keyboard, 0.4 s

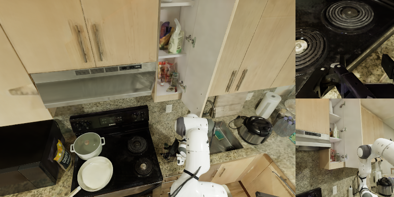R 139 1298 785, -72 54 44, 52 -1 86, 62. Camera 1463, 0 65 76, 100 0 0

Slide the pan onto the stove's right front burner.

> a97 r24 s49 i5 q34 l6 x1
